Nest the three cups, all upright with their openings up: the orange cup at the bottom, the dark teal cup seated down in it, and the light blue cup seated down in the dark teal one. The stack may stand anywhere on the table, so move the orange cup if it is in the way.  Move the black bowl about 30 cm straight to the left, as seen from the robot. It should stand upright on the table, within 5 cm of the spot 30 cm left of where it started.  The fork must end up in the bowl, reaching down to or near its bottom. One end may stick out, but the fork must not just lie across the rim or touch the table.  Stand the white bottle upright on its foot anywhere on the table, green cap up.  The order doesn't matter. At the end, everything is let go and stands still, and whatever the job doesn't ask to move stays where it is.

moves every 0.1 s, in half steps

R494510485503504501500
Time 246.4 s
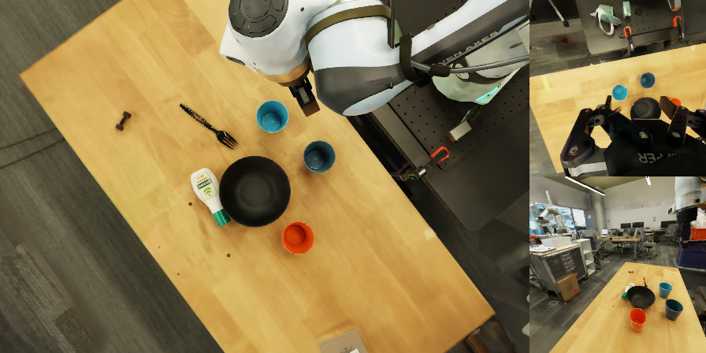C588 R521708301521598501543492410083e614595326

R489522472504510503500
R479538450507516505494
R472550433510522506494
R468558424510526506491
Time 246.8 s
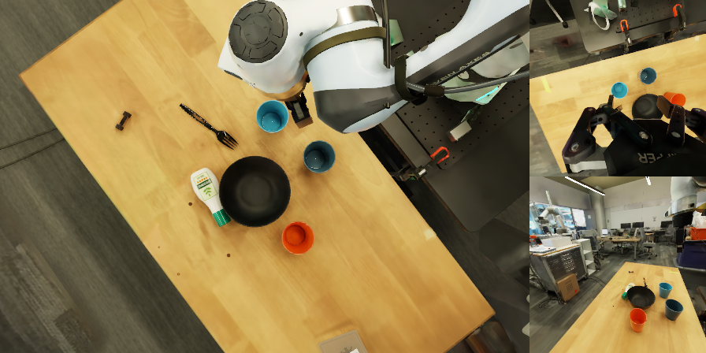C588 R519712295519598503537496407077e610595324

R466560421510526506500
R461558421509528504493
R459556420509528504500
R456554419510528506493
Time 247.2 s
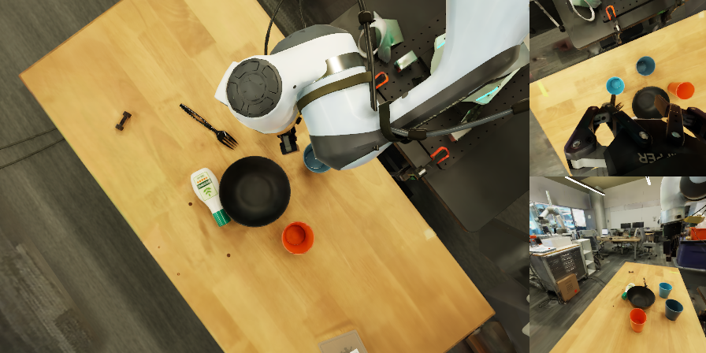C588 R516720286517598506527502404070e603596318

R456554419510528506500
R456556419510528506493
R456556419510528506500
R455556422512528505492
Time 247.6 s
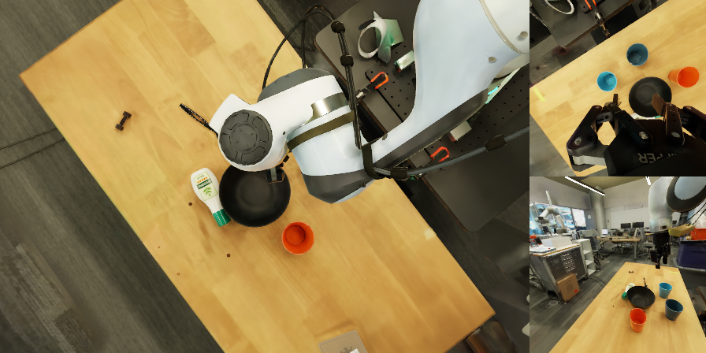C588 R511729273515598509512508401062e593600310

R455556422512528505500
R452558421513528507493
R451558422513528507500
R452558424514526508493
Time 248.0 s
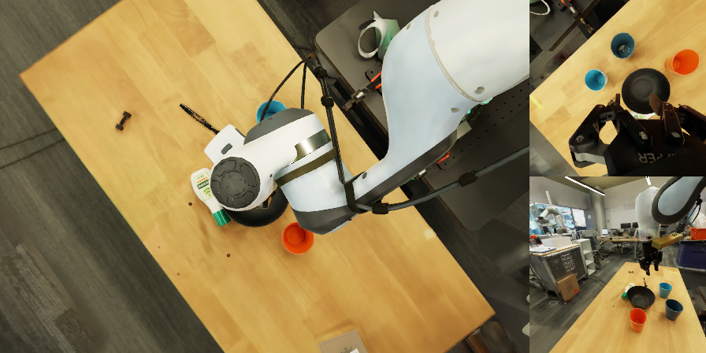C588 R507737262514598513498513401054e585605301

R452558424514526508500
R452558424514526508493
R451558422514526508500
R451560422514526508493
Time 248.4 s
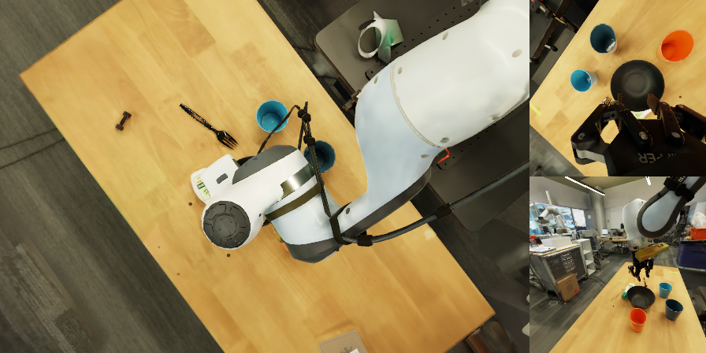C588 R503745252512598516485518403047e578612292

R452560424513526507500
R452560426515526506492
R454556429515526506494
R463540449514520504500
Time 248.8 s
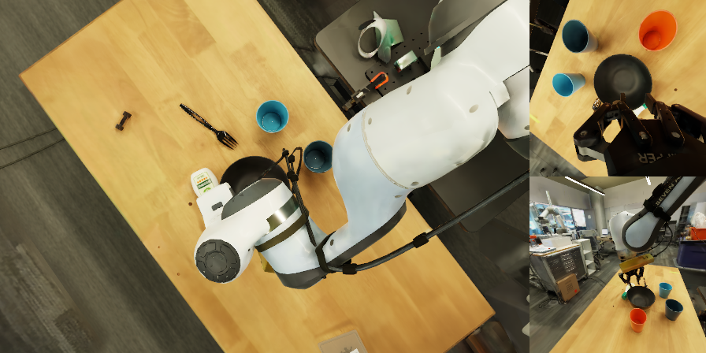C588 R498754241511598519473522406038e572621284

R467536456513518502500
R472532465511516503500
R473528467511516503500
R477524471510514501500
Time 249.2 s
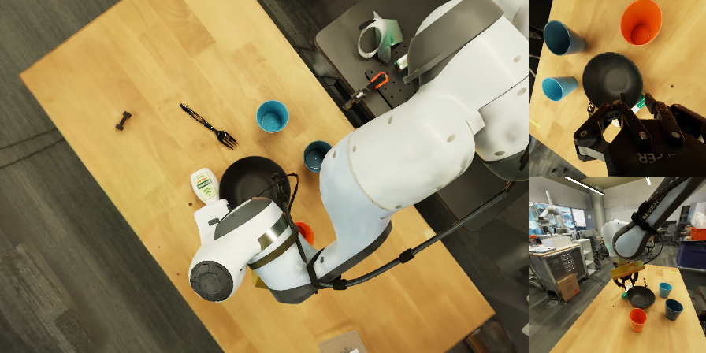C588 R495759235511597522466524409038e569628279

R481522478510510501500
R484520484507508501500
R487518489507508501500
R489516492506508499500
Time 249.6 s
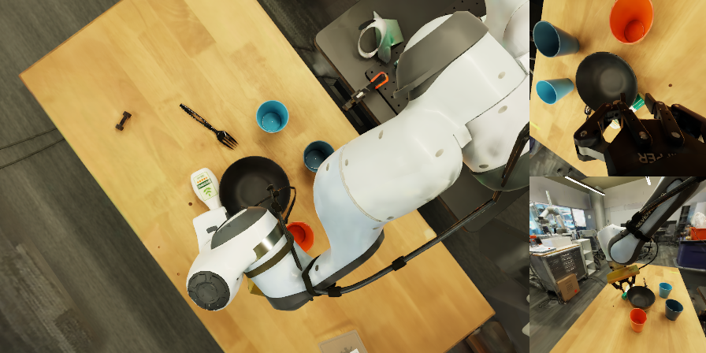C588 R494763233511597523463526411038e567632276

R492516493506506499500
R492514493504506500500
R493514492504506500500
R494508494504506500500
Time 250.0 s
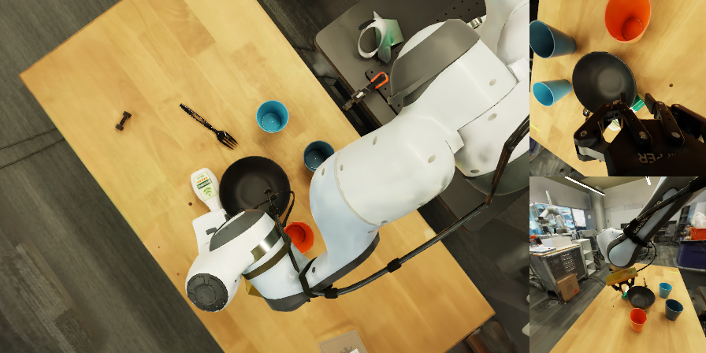C588 R493766232511596524462526411038e566635275

R494502494504504500500
R495498496
R496496497
R497496499
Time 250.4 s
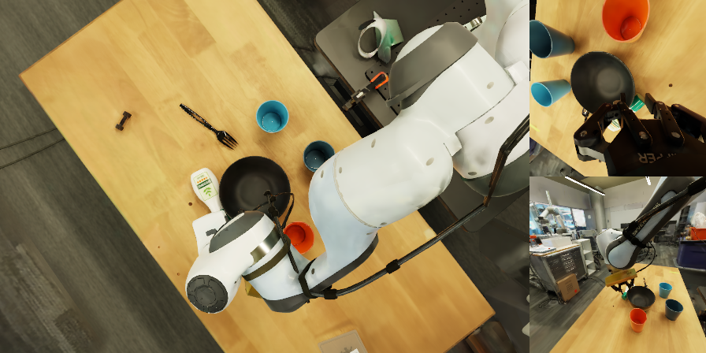C588 R493766232511596524461527412038e566636274

R497496499
R499496498
hold
hold
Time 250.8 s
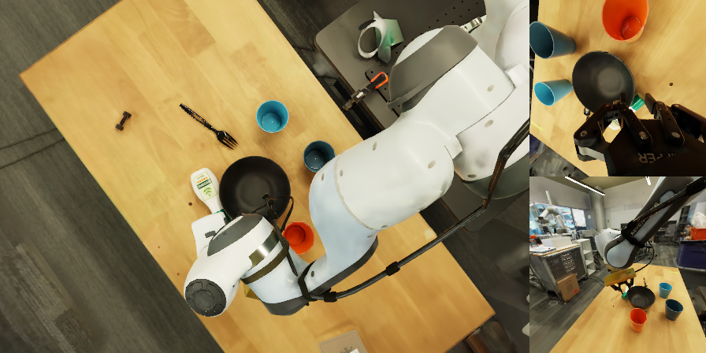C588 R493766232511596526461528412038e566636274

hold
hold
hold
hold
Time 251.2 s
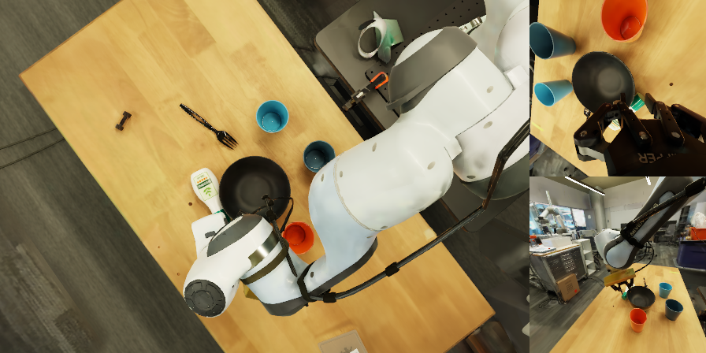C588 R493766232512596526460528413038e566637273

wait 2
R500518500
R501536502
R503556505
R501570506
R497566504
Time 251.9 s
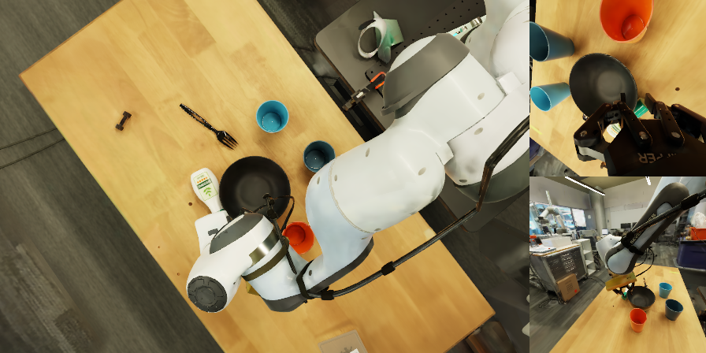C588 R495773233513595527461530413038e565639272

R495556503
R491536500
R489520497495500503500
R490508494495500503463
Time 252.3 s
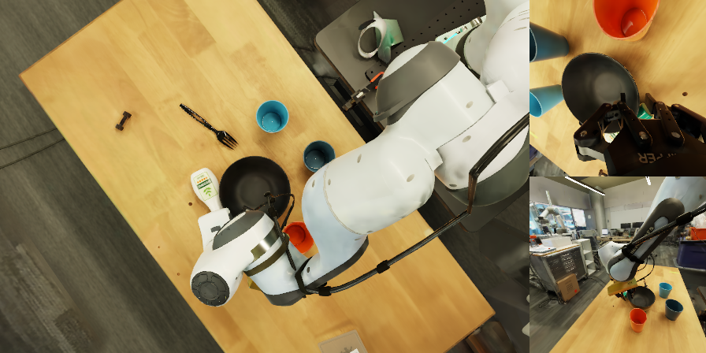C588 R495778234513595528461531413038e564642271

R490504494495500503463
R490500494495500503465
R490496494495500503474
R493498495495500503483
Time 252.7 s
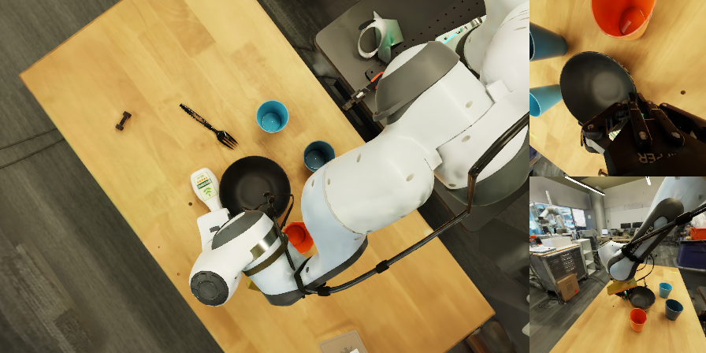C588 R494778234513596527460529413006e564643271

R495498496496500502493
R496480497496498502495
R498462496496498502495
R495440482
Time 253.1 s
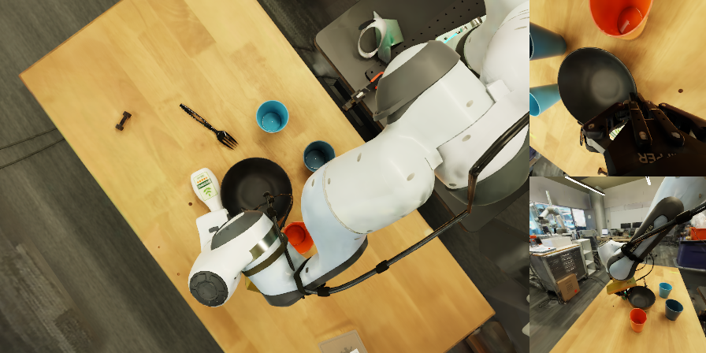C588 R494777233512596526460529413005e564642271

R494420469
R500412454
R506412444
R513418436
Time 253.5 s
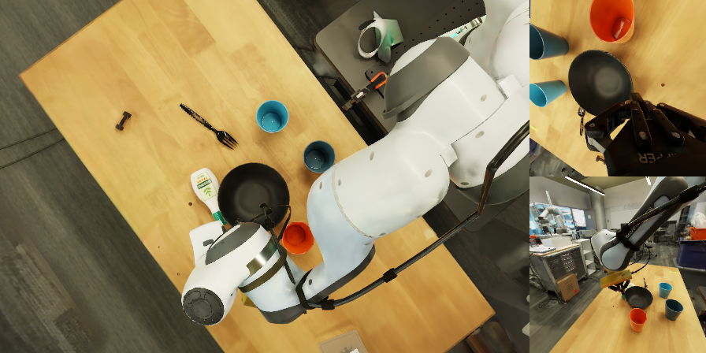C588 R491766226511596525460527412000e566639271

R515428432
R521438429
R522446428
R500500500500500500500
